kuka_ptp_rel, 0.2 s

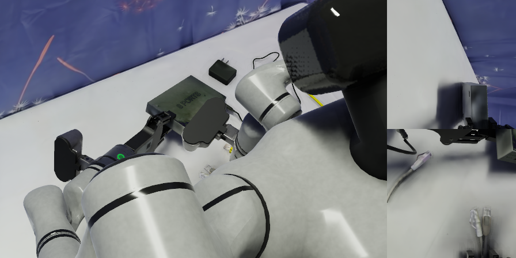R joints 71 118 -162 -82 51 67 75, 191 17 20, 8 6 -99, 48 -88 -1, 27. L joints -5 -113 100 53 69 53 -157, 354 84 74, 48 -77 -42, 20 -37 91, 26. Camera -116 247 896, 46 -21 -86, -42 -91 0

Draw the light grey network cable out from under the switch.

R: PTP_REL {A1 1.33, A2 -2.23, A3 3.98, A4 -4.61, A5 1.26, A6 4.71, A7 0.53}
R: GRIP(41.1)
L: GRIP(10.3)
